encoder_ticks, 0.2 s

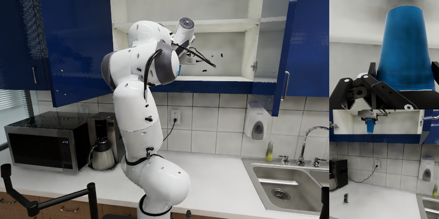R joints -34 -15 26 -103 41 144 -43, 666 -5 749, 84 21 -49, -25 97 -1, 82. Camera -499 -114 759, 96 15 -26, 15 -99 0
1666,1883,2342,872,2510,3684,1555,82

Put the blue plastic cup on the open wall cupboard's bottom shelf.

1682,1879,2339,830,2551,3731,1523,82
